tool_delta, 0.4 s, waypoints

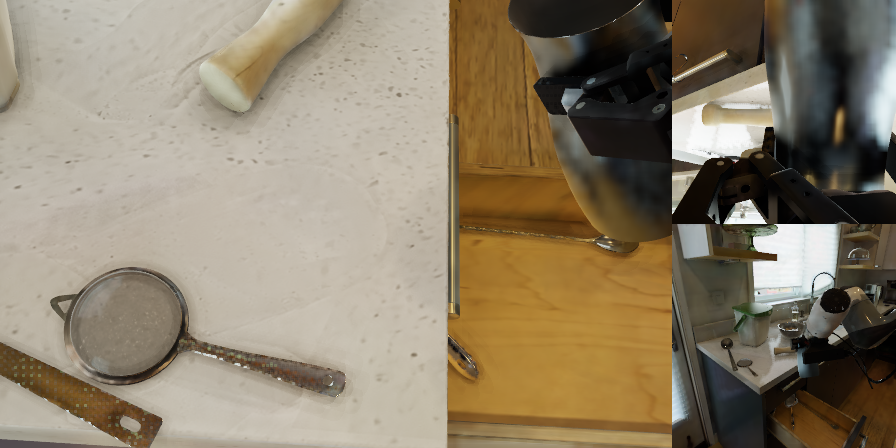R 145 402 315, -51 70 50, -65 6 -76, 74. Camera 525, 1 89 46, 100 -1 0

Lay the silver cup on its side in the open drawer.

R640467561492556489459
